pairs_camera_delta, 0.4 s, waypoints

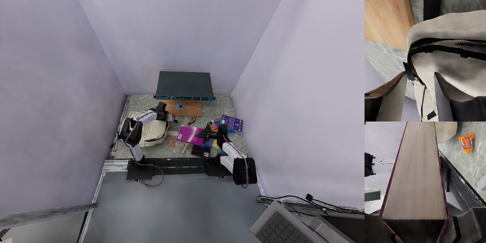R 114 110 882, -95 -17 27, 13 56 82, 28. L -202 -54 1064, 6 4 100, -17 98 -3, 36. Camera 975, 3 -51 -86

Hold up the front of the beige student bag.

R: position x=+0 y=+0 z=+0 rotation rx=-0.1 ry=+0.0 rz=+0.0 grip=-28 | L: position x=+3 y=-16 z=+10 rotation rx=+1.9 ry=+1.0 rz=+0.6 grip=-1
